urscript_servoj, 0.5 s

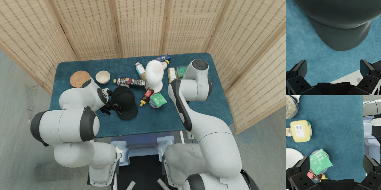R joints 0 -42 0 -152 0 113 45, 341 -249 317, 5 0 -100, -100 0 -5, 85. L joints -3 -7 3 -161 -34 135 -13, 309 188 90, -20 -40 -89, 0 -91 41, 85. Camera -124 -7 1225, 46 0 -89, 1 -100 1
servoj([0.0037, -0.7256, -0.0034, -2.6579, -0.0050, 1.9776, 0.7922]) # right
rq_move(0) # right
servoj([-0.0474, -0.1237, 0.0514, -2.8063, -0.5963, 2.3634, -0.2341]) # left
rq_move(0) # left

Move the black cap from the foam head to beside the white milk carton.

servoj([0.0342, -0.2808, 0.0971, -2.7851, -0.4334, 2.1783, -0.3027]) # left
